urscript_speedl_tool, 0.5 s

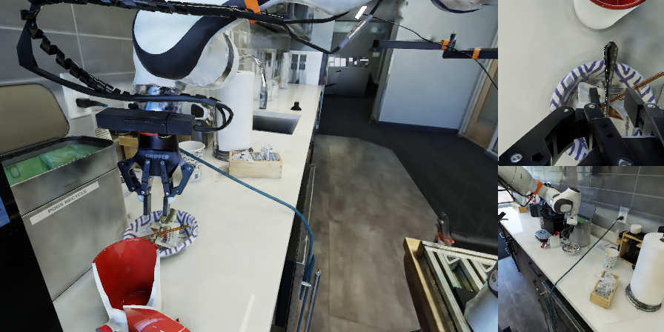R -160 277 414, -3 96 -27, -100 -3 -1, 32. Camera 387, 2 40 92, 100 -5 0

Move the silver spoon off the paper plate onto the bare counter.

speedl(in_tool([-0.013, 0.017, 0.016, -0.01, 0.00, 0.10]), a=5)
rq_move(164)
